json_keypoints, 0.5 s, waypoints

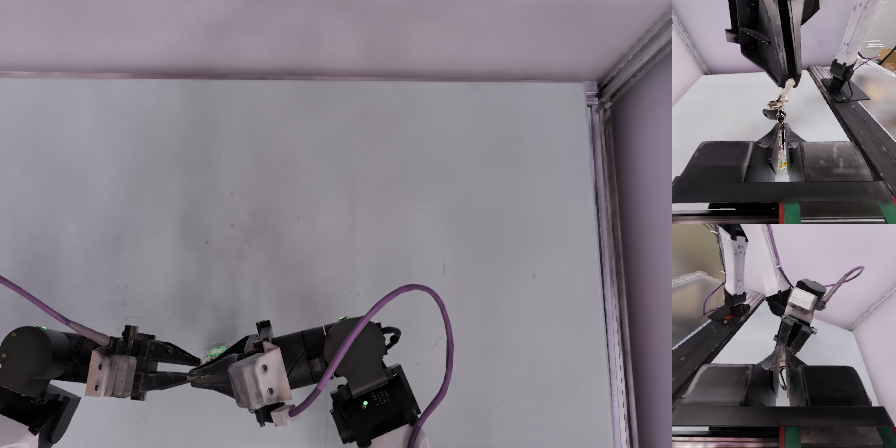R 300 7 272, -26 97 0, 94 25 23, 7. L 305 14 185, -9 -100 0, -100 9 1, 7. Camera 322 -140 1016, 20 0 -98, 2 -100 0
{"right": {"points": [331.2, -108.4, 272.2, 287.5, 4.1, 268.8, 312.5, 10.8, 275.0]}, "left": {"points": [315.9, 133.9, 185.2, 291.5, 15.6, 185.5, 318.3, 13.1, 185.2]}}

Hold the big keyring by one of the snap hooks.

{"right": {"points": [331.3, -108.4, 272.5, 290.7, 5.0, 269.9, 309.4, 10.0, 274.5]}, "left": {"points": [316.2, 133.8, 185.4, 295.1, 15.2, 185.7, 315.1, 13.4, 185.5]}}
